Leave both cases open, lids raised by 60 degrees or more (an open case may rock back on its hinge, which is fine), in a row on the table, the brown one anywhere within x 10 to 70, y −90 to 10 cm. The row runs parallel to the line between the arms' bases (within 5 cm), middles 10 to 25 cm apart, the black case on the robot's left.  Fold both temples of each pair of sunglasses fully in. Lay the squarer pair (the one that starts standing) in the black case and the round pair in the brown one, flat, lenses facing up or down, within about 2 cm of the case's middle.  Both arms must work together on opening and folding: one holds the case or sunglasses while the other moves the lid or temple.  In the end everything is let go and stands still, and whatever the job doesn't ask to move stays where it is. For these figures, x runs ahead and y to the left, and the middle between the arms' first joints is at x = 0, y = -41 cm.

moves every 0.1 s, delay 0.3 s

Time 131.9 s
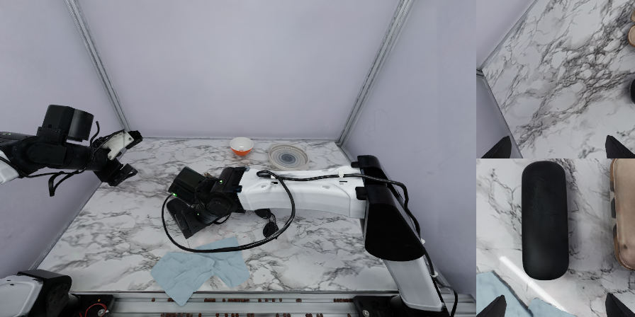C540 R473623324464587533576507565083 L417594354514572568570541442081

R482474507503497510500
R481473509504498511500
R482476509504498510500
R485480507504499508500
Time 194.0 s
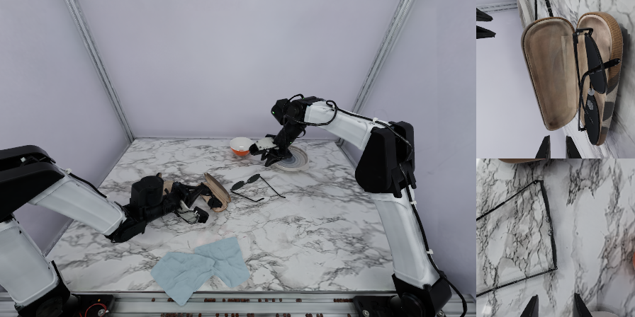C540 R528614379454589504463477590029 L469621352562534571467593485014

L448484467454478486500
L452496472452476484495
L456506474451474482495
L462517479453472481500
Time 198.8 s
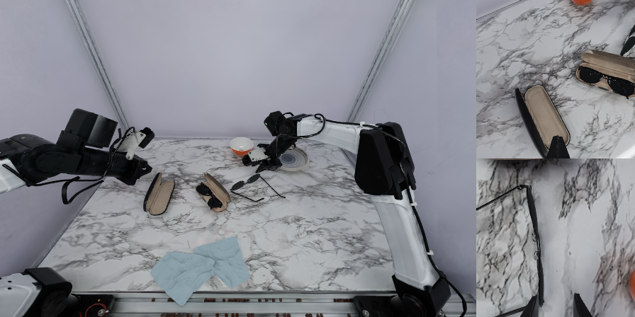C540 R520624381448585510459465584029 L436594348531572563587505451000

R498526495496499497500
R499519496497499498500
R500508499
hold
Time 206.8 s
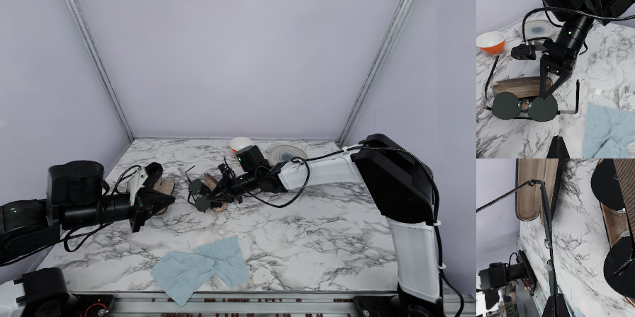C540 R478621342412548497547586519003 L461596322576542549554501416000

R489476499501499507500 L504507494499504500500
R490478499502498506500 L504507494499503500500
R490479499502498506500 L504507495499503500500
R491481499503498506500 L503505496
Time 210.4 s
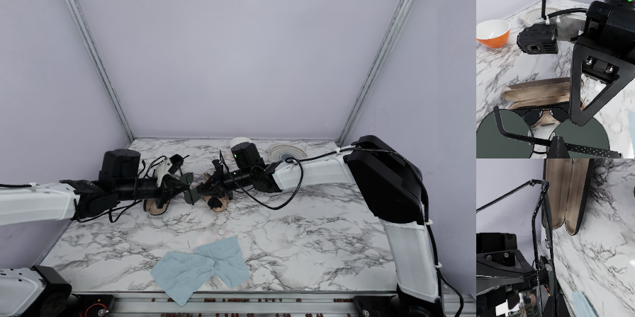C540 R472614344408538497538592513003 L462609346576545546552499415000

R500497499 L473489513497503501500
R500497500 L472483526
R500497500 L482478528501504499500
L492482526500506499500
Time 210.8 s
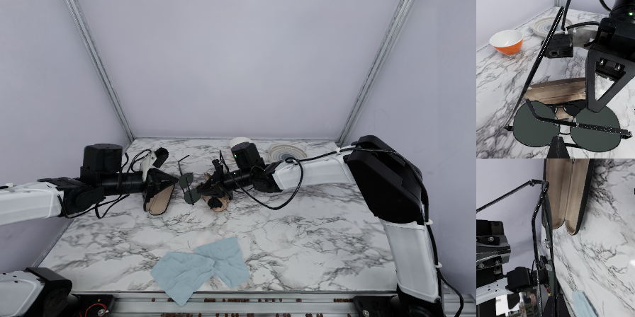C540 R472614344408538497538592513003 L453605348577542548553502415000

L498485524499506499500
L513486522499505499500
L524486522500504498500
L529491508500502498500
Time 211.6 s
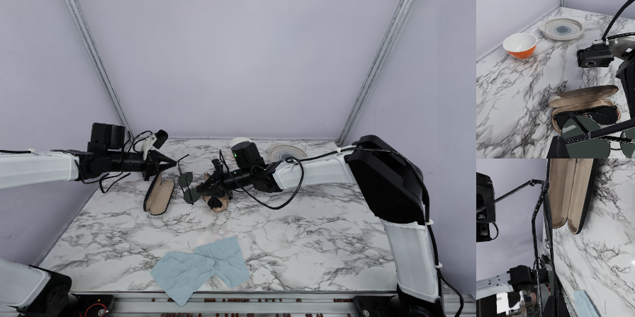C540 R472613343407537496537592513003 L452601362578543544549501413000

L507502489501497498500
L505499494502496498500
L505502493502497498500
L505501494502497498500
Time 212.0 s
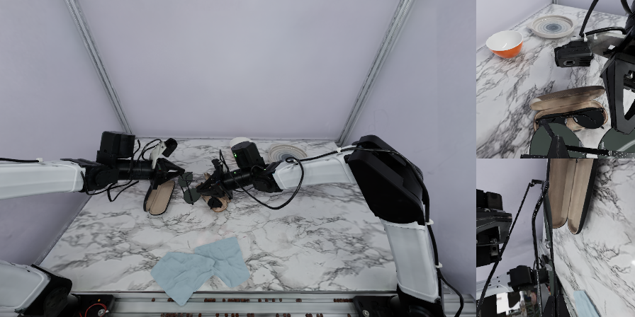C540 R472613343407537496537592513003 L458605357579544543548500412000

L504498496502497498500
L503494499502497498500
L503494499502498498500
L504495498502498498500
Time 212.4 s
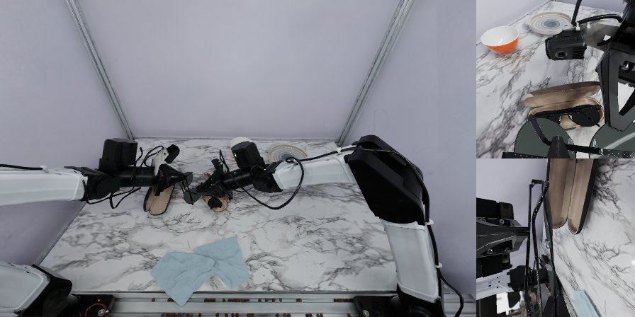C540 R472613343407537496537592513003 L459608354578544544549500413000

L505497496501498498500
L506499495
L504499495
L501499497
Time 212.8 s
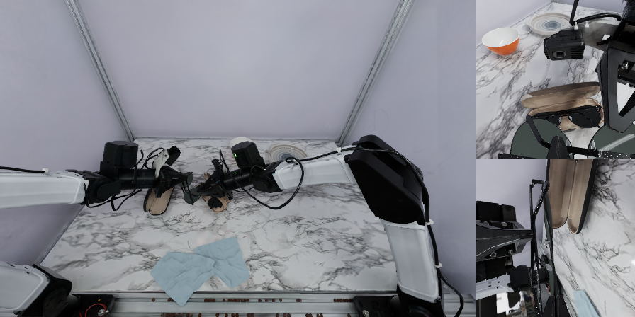C540 R472613343407537496537592513003 L460609353578543545549502413000

L500498499
L500498499
L500498499
L500498499
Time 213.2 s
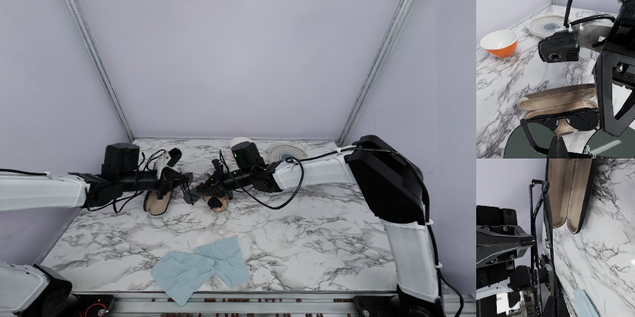C540 R472613343407538496537592513003 L461609353579542546549503413000

L499498499
L499499498
hold
hold
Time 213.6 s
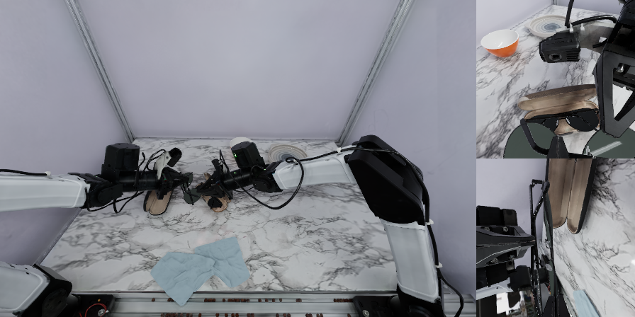C540 R472613343407538496537592513003 L461609353578542546550502413000

hold
hold
hold
L495496497
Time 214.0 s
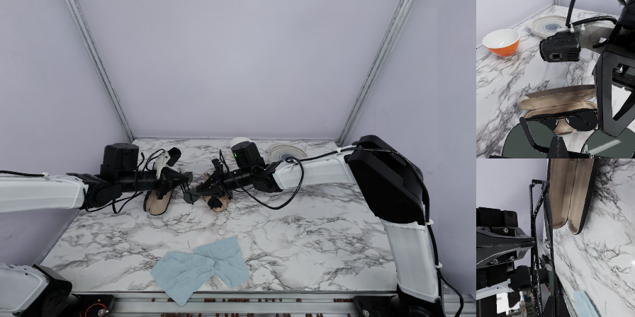C540 R472613343407537496536592513003 L461609352578542547551501414000

L490491494
L480482490499497502500
L473476487499495504500
R495498500500503499500 L466478491496486512500
R490494499499507498500 L464483496494479519500
R477491500499517497500 L465487502493474524500
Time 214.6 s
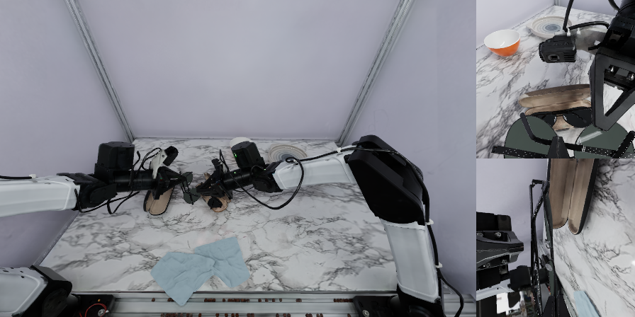C540 R472613343407537496536592513003 L459605350577542547552501415000

R465487498498525496500 L464490505493472527500
R458496498498530498500 L467496504494475523500
R459508501497533499500 L470499505495479519500
R468531509496533499500 L477500505497485513500
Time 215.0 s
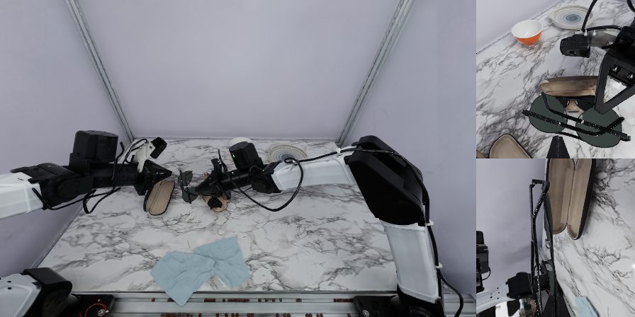C540 R469612344408539503539592511003 L450597347562553558565507424000

R474551517495533499500 L485497505499491507500
R483557518496527499500 L492493506501495503500
R490549516497521499500 L497491507502497501500
R495528512499514501500 L499489507503498500500
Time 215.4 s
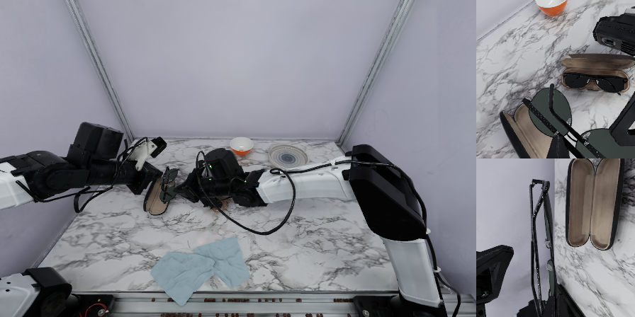C540 R455608339410537524539592502003 L444598347541566563575516435000

R496510510500509502500 L500488508503498499500
R495505507501506503500 L501489507503499499500
R496508504500504501500 L501493505
R496511502500503500500 L501498503
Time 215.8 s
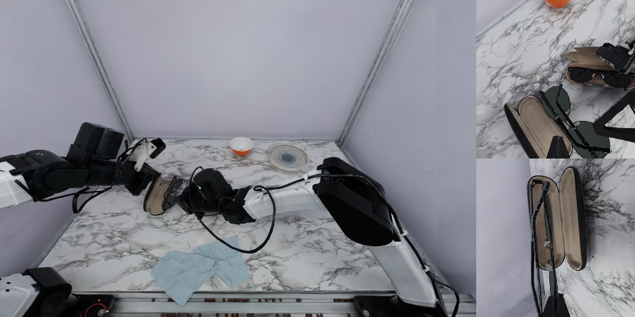C540 R453621341417541538541591492003 L442598347537568564576517437000

R497513501 L501501502
R497513501 L501501502
R498513499
R499508499 L501498501
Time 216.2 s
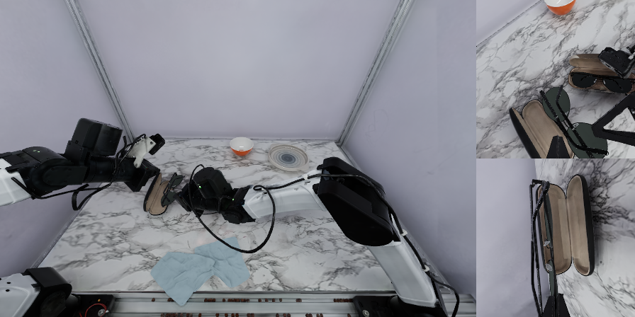C540 R453619343417538541538592492003 L442596348537566565576518438000

L501498501
R500497500 L501498501
R500497501 L500498501
R500497500
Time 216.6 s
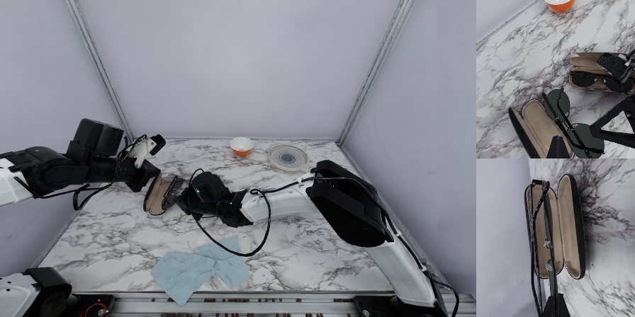C540 R452623343418540542540591491003 L442597348537567565576518438000

R500497500
R500498500
R500498500
R500498500
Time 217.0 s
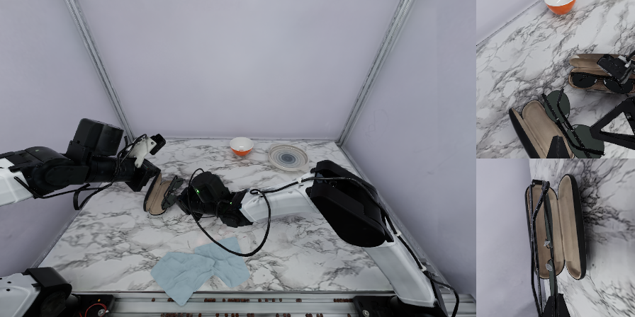C540 R452623343418539542539591491003 L442596348537566565576518438000

R500498500
R500498500
R500498500
R500498500
R500498500
R500498500
R500498500
hold
R493503503
R486508506
R477516509
R475533510498501497500
R483542506497501494500
R487545504497501493500
R490538503497501493500
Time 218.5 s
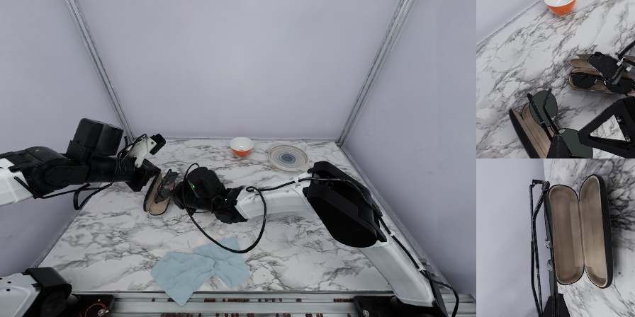C540 R446618345416533543533594493003 L442596348537566565576518438000

R491528503498501495500
R492526503498501495500
R494528502497501495500
R494529502497501495500
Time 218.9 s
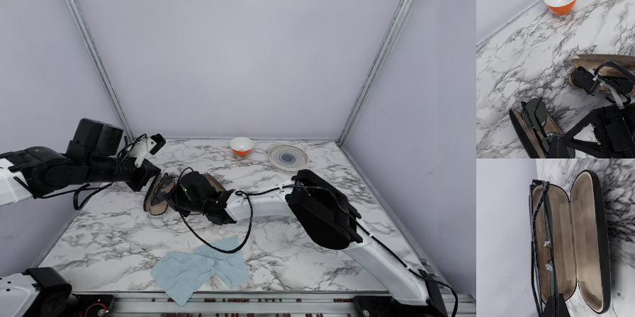C540 R441625348416535542535593493003 L442596348537566565576518438000

R497531501497501494500
R498531500497501494500
R497530501497501494500
R496528501498501494500
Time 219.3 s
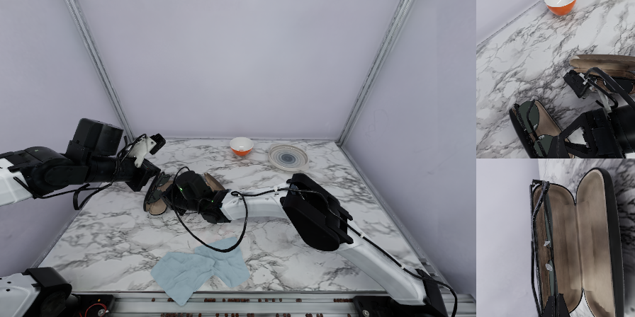C540 R437626349416534543534594493003 L442596348537566565576518438000

R497529501498501494500
R501528500498501494500
R503527499497501494500
R503525498498501494500
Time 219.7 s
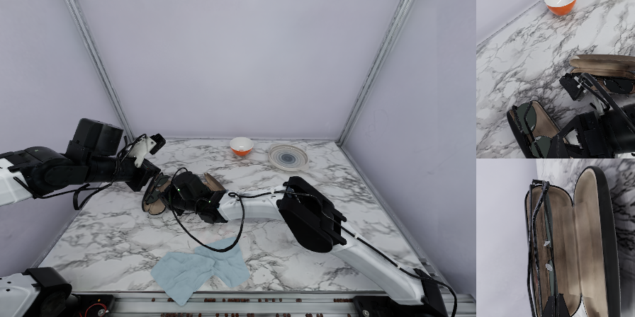C540 R435627350416534543534594493003 L442596348537566565576518438000

R503523498498501495500
R503523498498501495500
R503523498498501495500
R503522498498501495500
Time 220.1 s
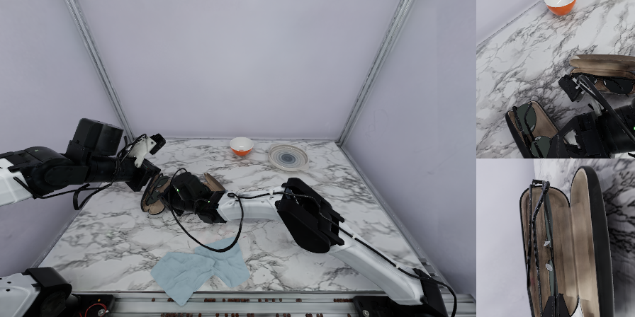C540 R435629350416535542535593492003 L442596348537566565576518438000

R502517498498501496500
R501508499
hold
R500498500
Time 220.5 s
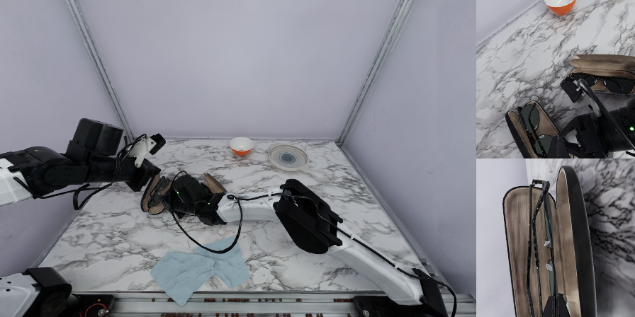C540 R436633350418538543538592491003 L442596348537566565576518438000

R500498501
R500498501
R500498501
hold
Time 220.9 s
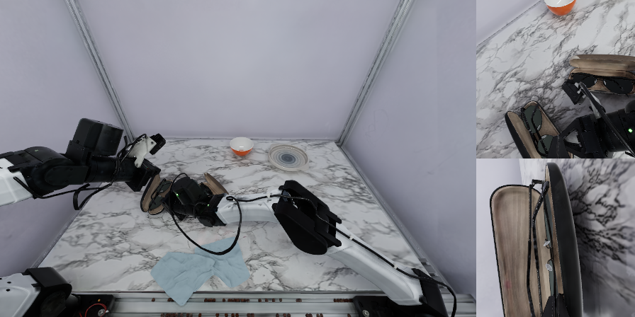C540 R436635350419540543539591490003 L442596348537566565576518438000

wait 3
R500498500501500500514
R500498500501500501509
R500498500501500501506
R500499500
R507495497
R513491493
R523487488502498498500
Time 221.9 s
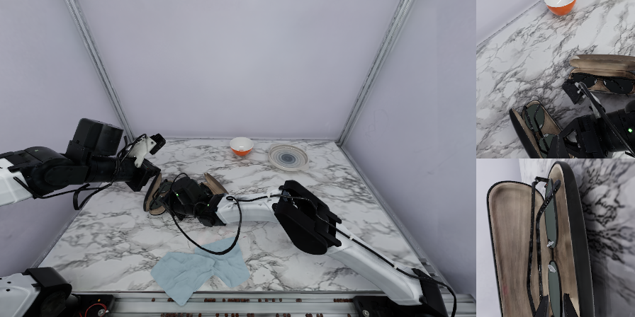C540 R436635350419540543539591490012 L442596348537566565576518438000

R528473485504497496500
R537468480511492486500
R542469476518487478500
R548473472523481470500
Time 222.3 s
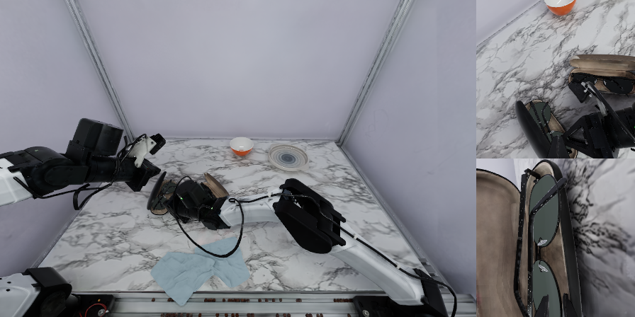C540 R440637348420541543541591489012 L442596348537566565576518438000

R552478469525477466500
R556487467525474463500
R559497465524472461500
R561506465522469460500
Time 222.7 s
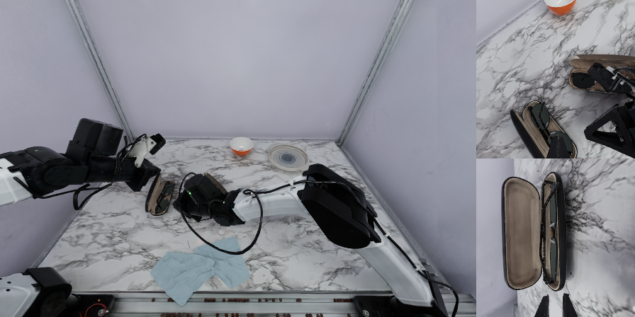C540 R452629342424551541557582505012 L442596348537566565576518438000

R563511465521467459500
R565514465520465460500
R566516464518463460500
R566519463516462462500
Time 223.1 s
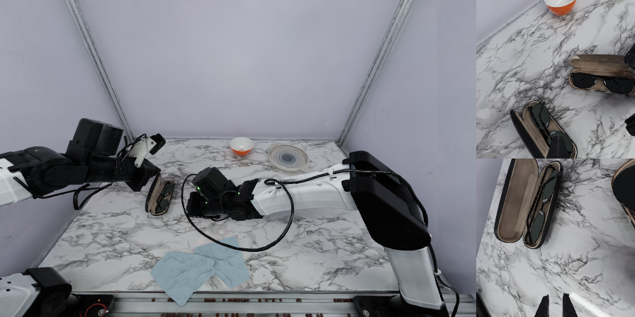C540 R466624334433565536574556536012 L442596348537566565576518438000

R566521464514460463500
R559528468511465468500
R552531473508469472500
R537533480505478480500
